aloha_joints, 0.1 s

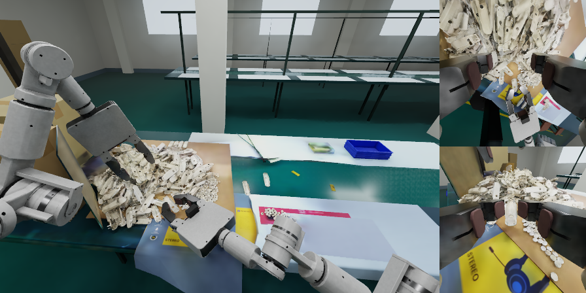R joints 135 -84 -146 -97 18 45 24, 540 195 68, 65 71 -28, 73 -68 -2, 25. L joints -154 -85 111 -90 -41 128 -79, 629 332 174, 22 -20 -95, 57 -77 29, 101. Torso joints 172. Base. Camera 57 -1 662, 83 0 -55, 0 -100 0
[-2.683, -1.484, 1.929, -1.571, -0.707, 2.236, -1.373, 0.99, 2.364, -1.464, -2.552, -1.696, 0.312, 0.782, 0.422, 0.25, 0.172, 0.000, 0.000, 0.000]

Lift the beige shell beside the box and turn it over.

[-2.683, -1.484, 1.929, -1.571, -0.707, 2.236, -1.373, 0.99, 2.435, -1.378, -2.614, -1.686, 0.460, 0.646, 0.380, 0.25, 0.172, 0.000, 0.000, 0.000]
